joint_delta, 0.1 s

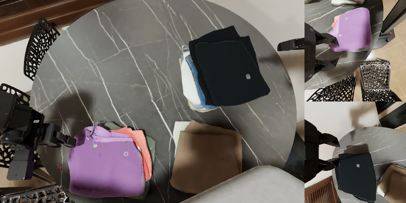R joints -126 -68 117 -80 59 -63 19, 548 -438 310, 48 8 -87, -3 100 8, 45. L joints -116 70 -131 -99 -41 -61 -36, 352 349 134, -3 -8 -100, 13 99 -9, 45. Camera 164 62 844, 41 -5 -91, -12 -99 0

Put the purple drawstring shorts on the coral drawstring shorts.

R500500500500500500500501 L423531510532548404458501
